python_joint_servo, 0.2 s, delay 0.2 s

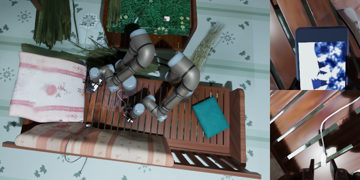R joints 50 -98 -127 -30 87 85, -282 195 72, -14 20 -97, 80 -56 -23, 30. L joints 30 -69 -153 -39 86 -38, -5 554 53, -2 17 -99, 40 91 15, 79. Camera -464 137 1750, 25 3 -97, 12 -99 0
right.servo_j([0.871, -1.714, -2.224, -0.529, 1.511, 1.479])
right.gripper.move(0.030)
left.servo_j([0.517, -1.202, -2.677, -0.684, 1.502, -0.658])
left.gripper.move(0.079)

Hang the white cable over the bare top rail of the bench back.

left.servo_j([0.521, -1.194, -2.672, -0.695, 1.505, -0.651])
left.gripper.move(0.039)
